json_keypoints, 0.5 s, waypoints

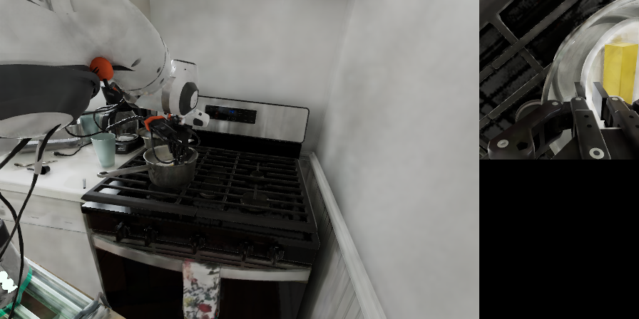R 488 -139 143, 4 12 -99, 36 92 13, 16. Camera -118 -605 525, 85 33 -42, 40 -91 9
{"arm": {"points": [483.3, -153.4, 262.3, 481.9, -155.4, 141.0, 494.8, -122.3, 145.6]}}

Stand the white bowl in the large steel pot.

{"arm": {"points": [486.0, -154.7, 269.7, 485.1, -157.0, 148.4, 498.3, -123.5, 153.1]}}
